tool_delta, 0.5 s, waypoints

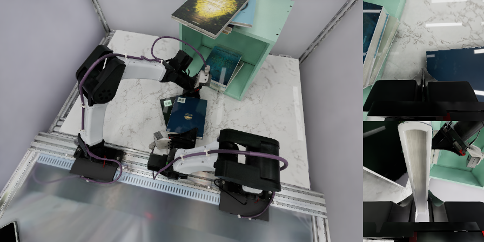R 51 642 250, 19 31 93, 6 -95 30, 20. L 86 672 439, 78 60 -16, -22 3 -98, 0. Camera 717, 0 91 42, 100 0 0

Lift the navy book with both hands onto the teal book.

R505547484497500501480 L532506476497498498500
